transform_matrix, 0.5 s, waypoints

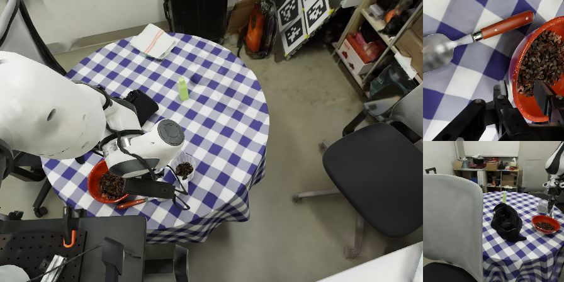R 322 -276 82, 2 45 -89, 6 89 45, 36. Camera 11 -503 921, 46 -2 -89, -5 -100 0
matrix: -0.998 0.056 0.023 0.322 0.061 0.891 0.449 -0.276 0.004 0.450 -0.893 0.082; gripper: 0.036

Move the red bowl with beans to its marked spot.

matrix: -0.998 0.055 0.023 0.323 0.060 0.900 0.432 -0.258 0.003 0.433 -0.901 0.041
